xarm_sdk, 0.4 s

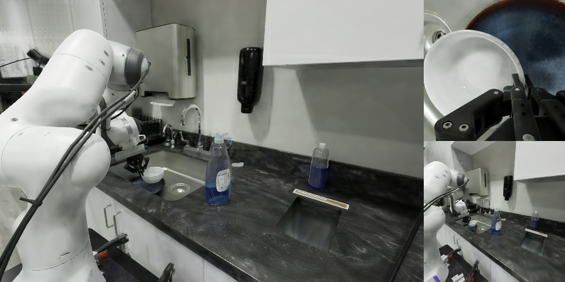R 510 405 89, 20 -16 -97, -72 64 -26, 7. Camera -118 -450 558, 80 53 -27, 56 -83 1
arm.set_servo_cartesian([510.0, 404.8, 88.7, -165.1, 0.9, -131.6])
arm.set_gripper_position(66)

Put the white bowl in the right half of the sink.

arm.set_servo_cartesian([527.9, 342.4, 93.2, -166.8, -0.2, -125.9])
arm.set_gripper_position(0)
